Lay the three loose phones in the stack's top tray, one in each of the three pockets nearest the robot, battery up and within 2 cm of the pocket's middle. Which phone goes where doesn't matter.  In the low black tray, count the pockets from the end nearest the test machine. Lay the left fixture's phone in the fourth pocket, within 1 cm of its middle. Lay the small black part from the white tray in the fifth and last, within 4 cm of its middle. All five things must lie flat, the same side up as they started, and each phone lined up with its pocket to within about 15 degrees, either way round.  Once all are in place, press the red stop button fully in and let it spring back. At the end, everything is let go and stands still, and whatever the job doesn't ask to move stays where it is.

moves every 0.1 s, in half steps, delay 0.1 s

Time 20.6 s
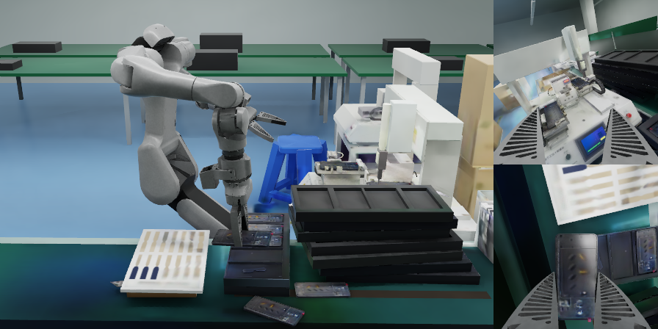C519 R505670590512599508526489596071e431575612 L536653765588534468457528414119e420593864

R595422533502518493490
R586434530502516493490
R571450525500514494490
R561460527502514495490
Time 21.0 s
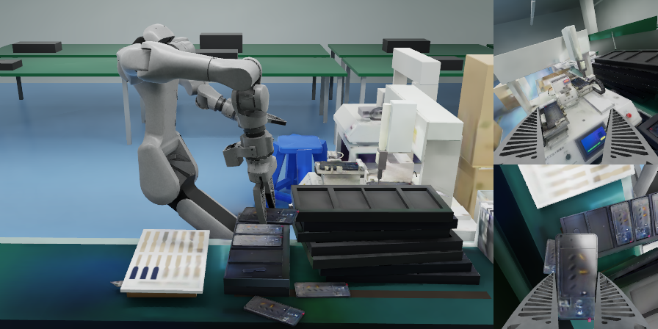C519 R519660597517598509535486593071e439569614 L536653765588534468457528414119e420593864

R541472513501510497490e522468513
R543476514501510496490e522466513
R569460526501514491490
R577460529503518490490
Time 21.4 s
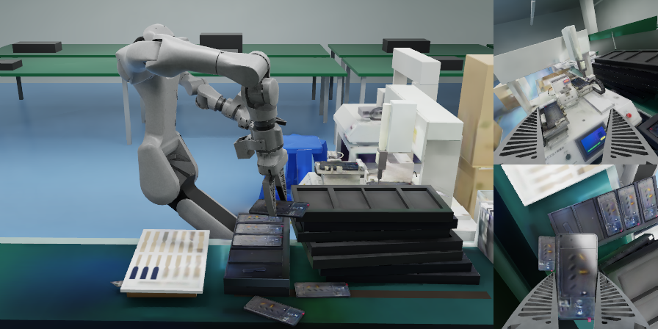C519 R528656602520598510543482588071e444565617 L536653765588534468457528414119e420593864

R545476513501510496490
R546480515501512496490
R556482526504518494490
R569480530504520492490
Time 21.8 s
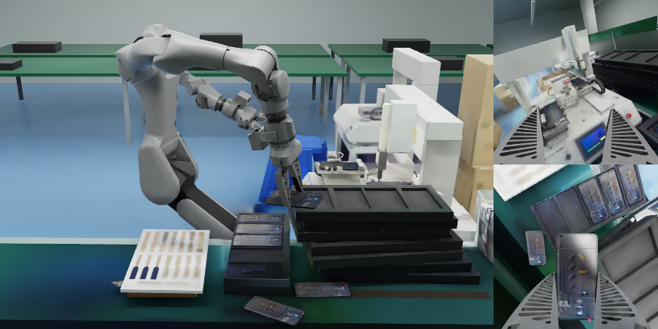C519 R538653606524597510552479583071e448563619 L536653765588534468457528414119e420593864

R545484518502512495490
R545486518502512495490
R558490526504520494490
R569492532505524492490
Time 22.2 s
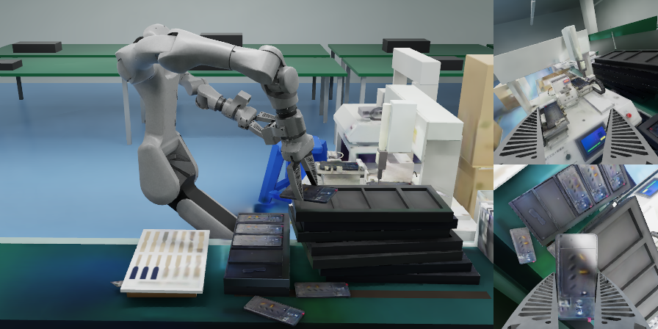C519 R548650611529595509561474575071e451562621 L536653765588534468457528414119e420593864

R567496533506524493490
R567498533506524493490
R562502530504522494490
R564502534505522492490
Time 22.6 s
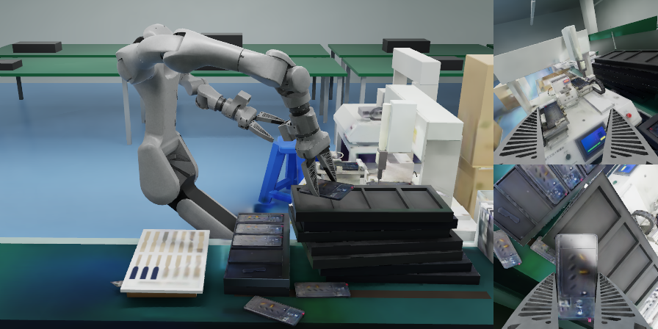C519 R561651616535594507572469562071e455562623 L536653765588534468457528414119e420593864

R569502538507524491490
R562502535506522493490
R562504535506522493490
R567502537505524492490
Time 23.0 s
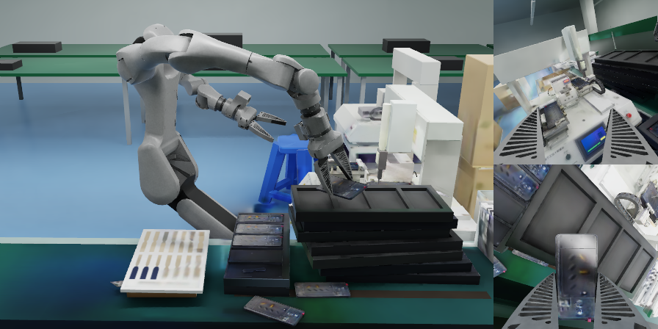C519 R573652622541591505579462548071e458563626 L536653765588534468457528414119e420593864

R561502537505522492490
R561504537506522493490
R567504537508524493490e533528526
R562504535506522493490e533530526
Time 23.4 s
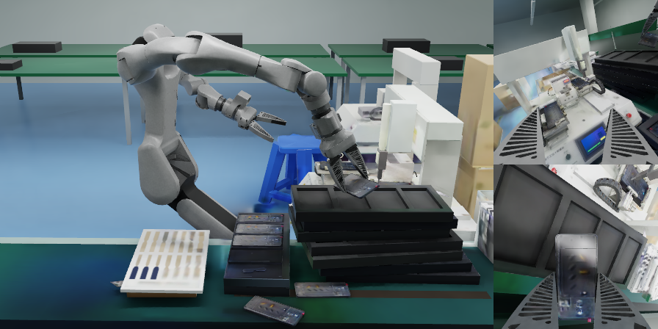C519 R586652629546589501584456533071e464566630 L536653765588534468457528414119e420593864

R559510532506524493490
R561508533508524493490
R558504536506522493490
R536502523504512494490
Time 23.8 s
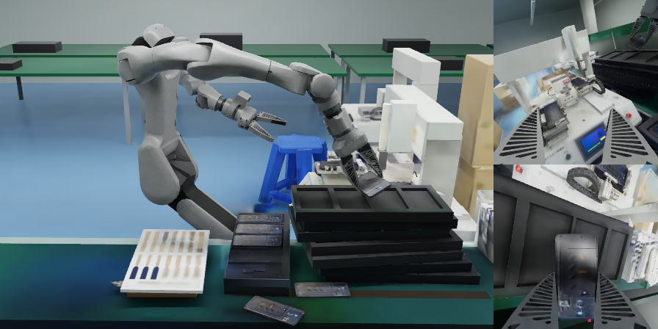C519 R597654634550587497586452517071e470571636 L536653765588534468457528414119e420593864

R530502523503510497490
R532498518505512496490
R532500524505510496490
R526500518503508497490
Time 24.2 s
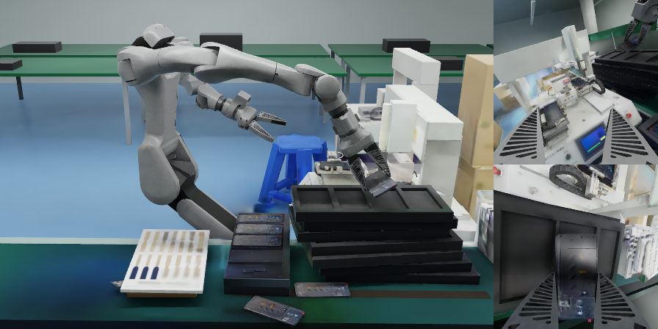C519 R603654637551586495586449509071e474575642 L536653765588534468457528414119e420593864

R521500516503506497490
R516498513
R512496510501504497490
R513496512501504497490
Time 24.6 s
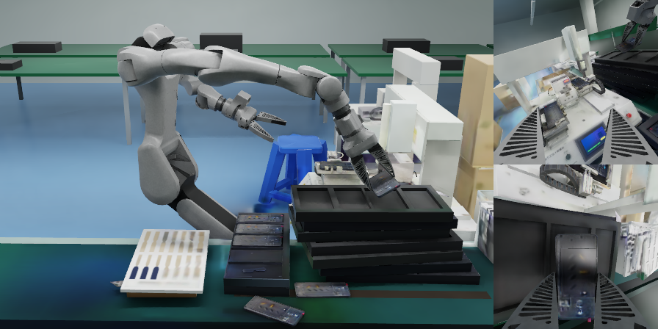C519 R606655639552585493585448506071e477577646 L536653765588534468457528414119e420593864

R514496514503504497490
R516496513504504499490
R514496510504504499490e509518520
R511498513
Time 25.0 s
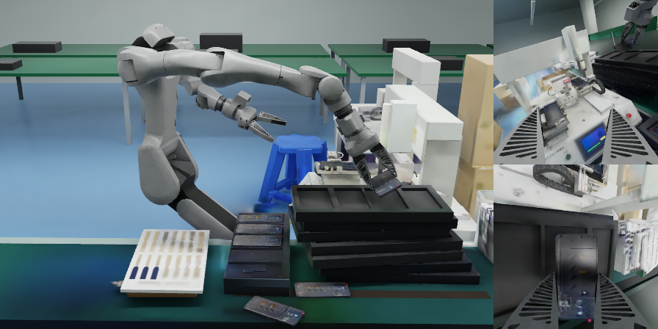C519 R608655640553585493585447502071e478579648 L536653765588534468457528414119e420593864

R505498507
R504496505
R504496505
R504496505
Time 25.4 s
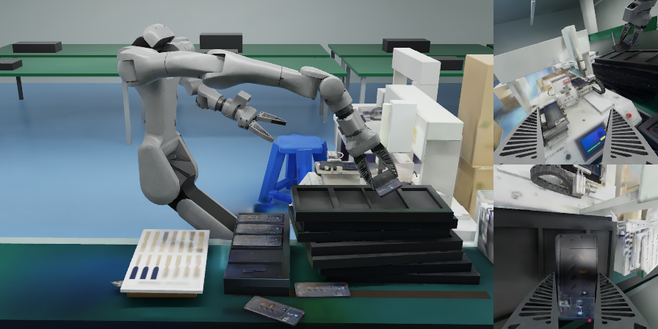C519 R608655640552585493585447502071e479580649 L536653765588534468457528414119e420593864

R502496506
R501496504
R502496499
R503494497
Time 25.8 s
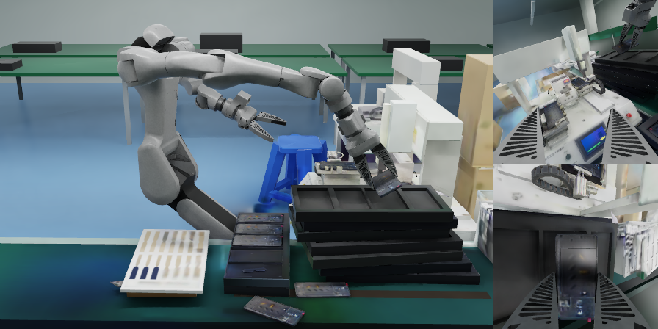C519 R608655641553585493585448502071e479580649 L536653765588534468457528414119e420593864

hold
hold
hold
R501520502496502499490
R501540502494502500490
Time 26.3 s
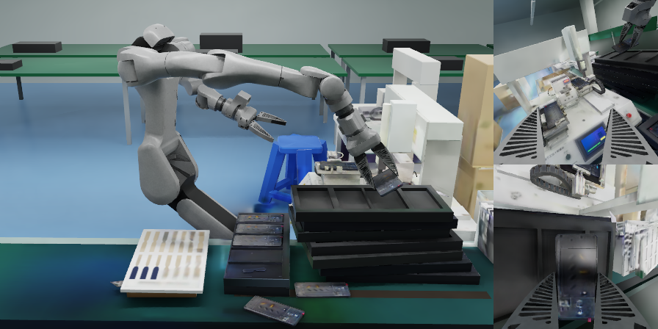C519 R609657641553584492585447503071e479581650 L536653765588534468457528414119e420593864

R497544499
R496540495
R498528494
R499520496
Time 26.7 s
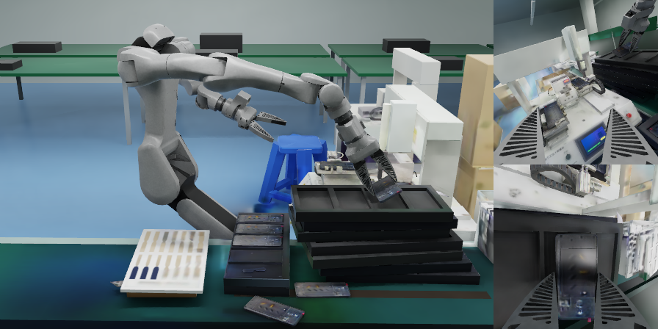C519 R609662642553584491585447503071e479583650 L536653765588534468457528414119e420593864

R499512503
R498508505
R497506503
R500502500502502499490
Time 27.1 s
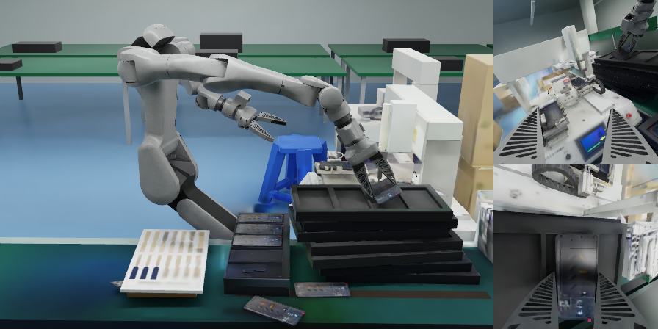C519 R608664644553585491585448503071e479584651 L536653765588534468457528414119e420593864

R501504496506502500490
R501506496508502499490
R498510501511500500490
R498510501511500500490
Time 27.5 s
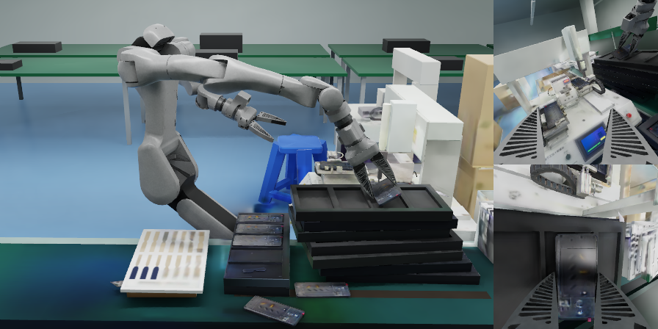C519 R609664643553585494585447501071e479585651 L536653765588534468457528414119e420593864

R497508499507502502514
R498508505504500501508
R498506507502500499505
R497504503
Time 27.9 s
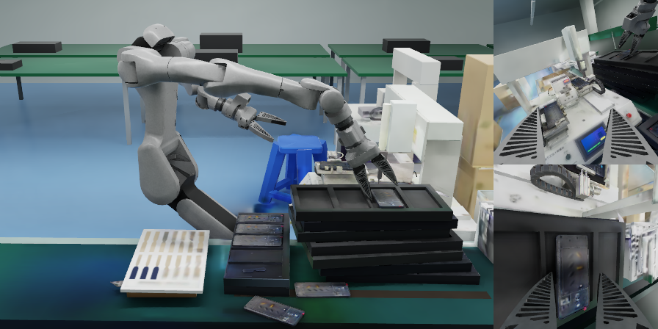C519 R609665644553585497585447500079e479587652 L536653765588534468457528414119e420593864

R499500496e501504502
R501500496e501508504
R496508495
R497504497
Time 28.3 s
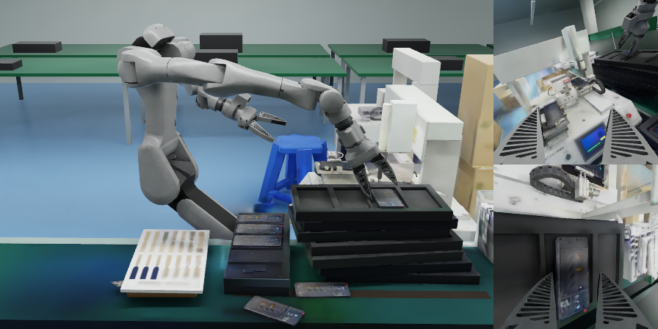C519 R609665643553585497585447499078e479587651 L536653765588534468457528414119e420593864

hold
hold
hold
hold
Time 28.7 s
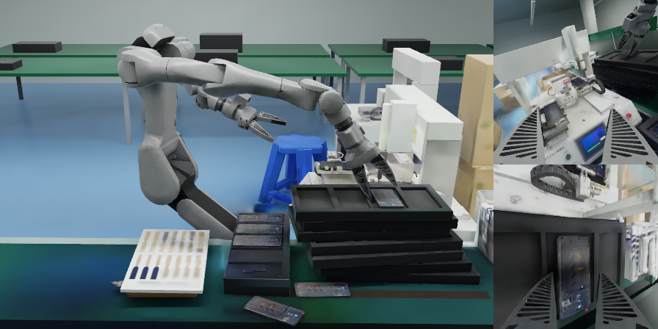C519 R609665643553585497585447499077e479587651 L536653765588534468457528414119e420593864

hold
hold
hold
R501488502
R501474502
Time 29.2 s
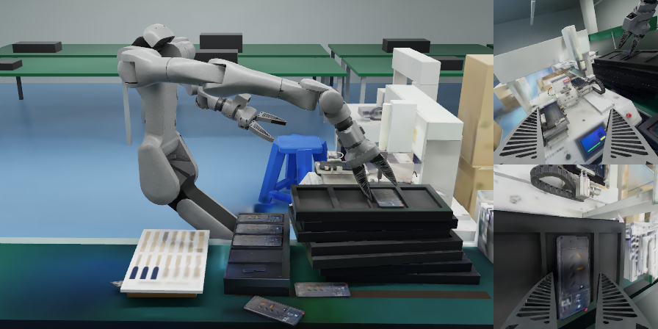C519 R608665643553585497585447499077e479586650 L536653765588534468457528414119e420593864

R502446495
R505426490
R507456450495498491465
R508496416488496485465
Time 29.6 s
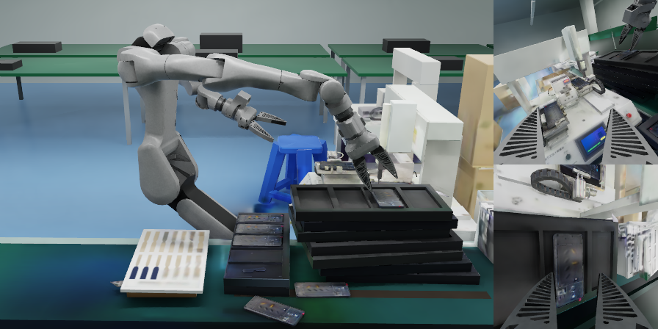C519 R609656637556583495583444501049e477584647 L536653765588534468457528414119e420593864

R502526395484496487460
R503532403487496488476e479534472
R500534425490496491472
R497530446493498494487
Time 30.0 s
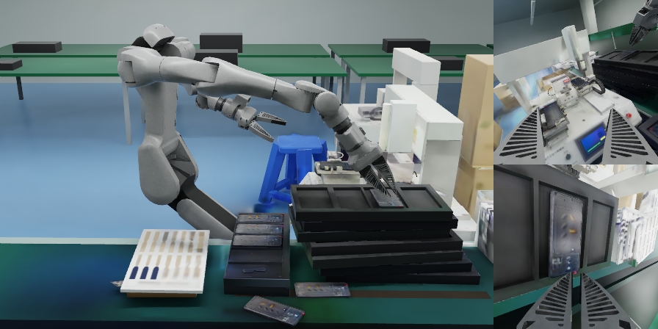C519 R610661621562578489579439508000e474586642 L536653765588534468457528414119e420593864

R499514473
R497508491
hold
hold
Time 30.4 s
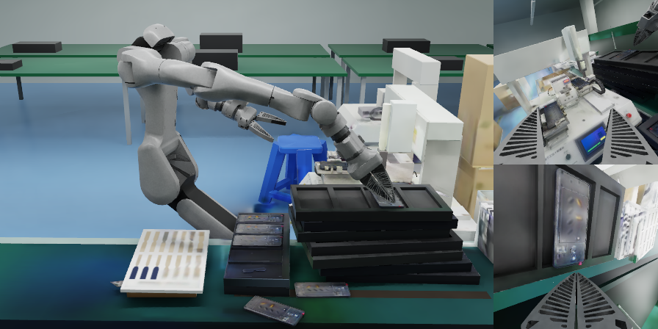C519 R609663618563577489578438509000e473588640 L536653765588534468457528414119e420593864

R501498496
R501498496
hold
hold
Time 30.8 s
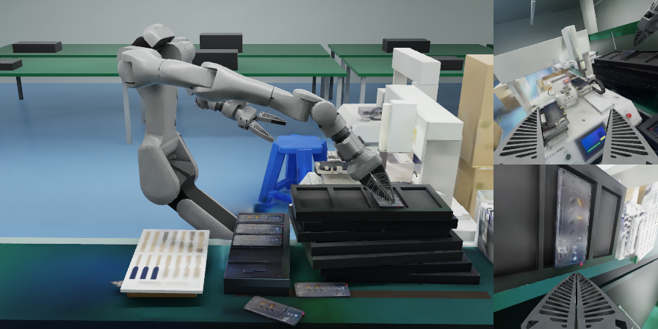C519 R609663618563577489578438509000e472588640 L536653765588534468457528414119e420593864

hold
R500510500
R499524503
R495530504
R495528504
R496518501
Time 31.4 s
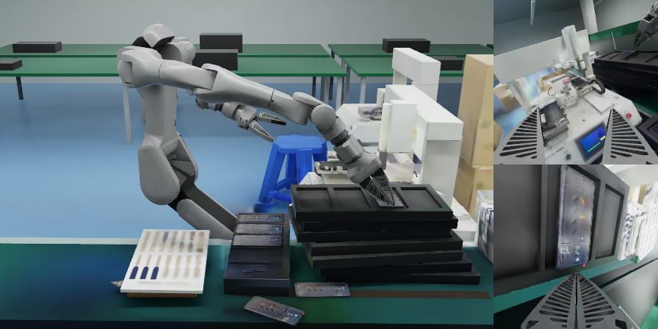C519 R609666618563577488577437510000e472590640 L536653765588534468457528414119e420593864

R498512501
R499508509
R499508520
R500506517
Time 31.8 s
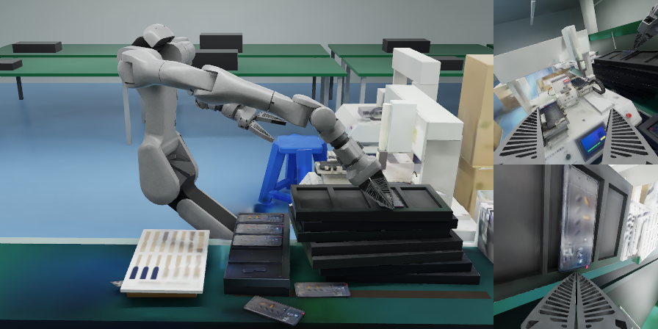C519 R609668619563577488578438510000e472590641 L536653765588534468457528414119e420593864

R502498510
R502498510
R502500512
R503500508
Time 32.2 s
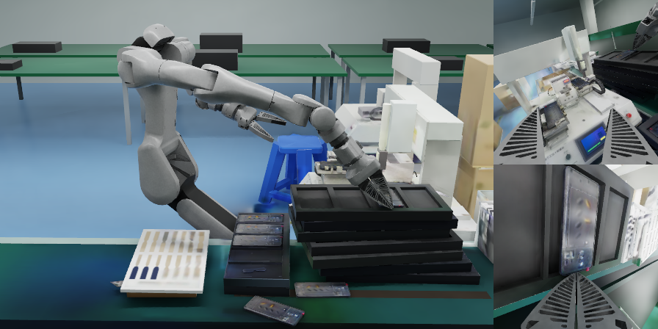C519 R609668621563577488578438510000e472589640 L536653765588534468457528414119e420593864

R502500506
R498500501
R497502497
hold
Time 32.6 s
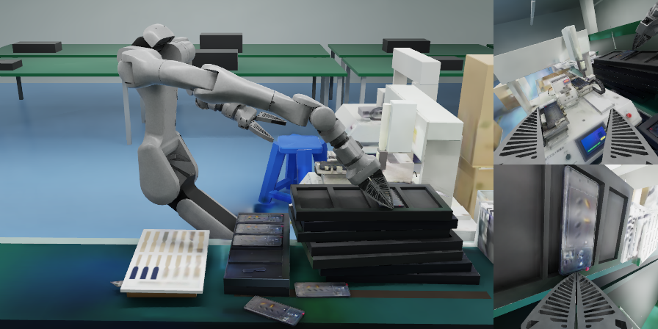C519 R609667620563577488578438510000e472589640 L536653765588534468457528414119e420593864

hold
R499504504
R499504504
R499504504
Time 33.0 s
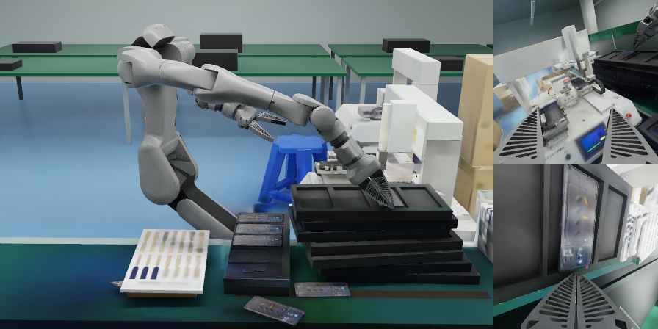C519 R610667620563577488578438510000e472589640 L536653765588534468457528414119e420593864

R499504503
hold
hold
hold
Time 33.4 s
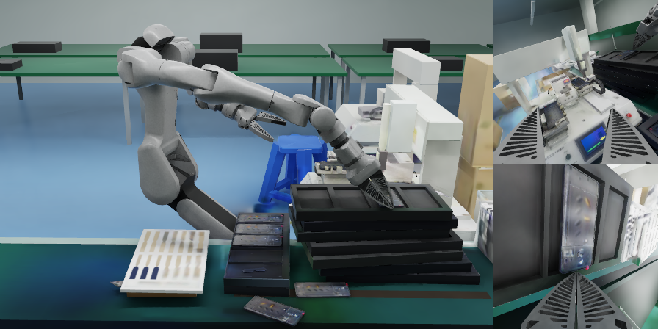C519 R609668620563577488578438510000e472590641 L536653765588534468457528414119e420593864

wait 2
R503500508
R506500511
R508498510
R509498512
R506500511
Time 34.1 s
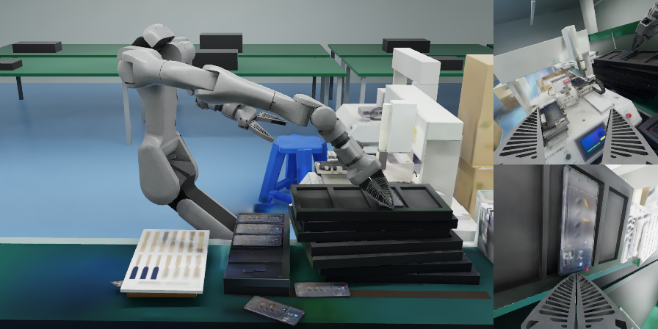C519 R610668621563577488578438510000e473590642 L536653765588534468457528414119e420593864

R503500508
R499498498
R496498495
R498496494
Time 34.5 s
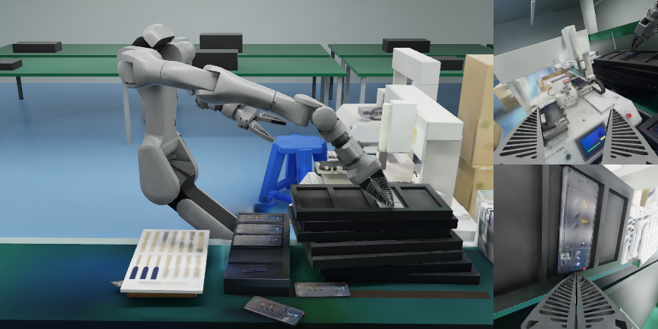C519 R610669622563577489578438510000e473591642 L536653765588534468457528414119e420593864

R502494495
R502494495
R502496499
hold
